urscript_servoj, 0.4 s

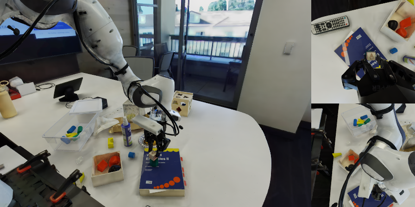R joints -5 46 -20 -110 18 140 -25, 491 -244 114, -23 4 -97, 22 98 -1, 43. Camera 9 -546 638, 77 46 -44, 51 -86 -2
servoj([-0.0857, 0.8075, -0.3555, -1.9149, 0.3226, 2.4428, -0.4376])
rq_move(131)

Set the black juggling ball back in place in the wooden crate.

servoj([-0.0720, 0.7614, -0.3710, -1.9384, 0.3096, 2.4205, -0.4253])
rq_move(132)
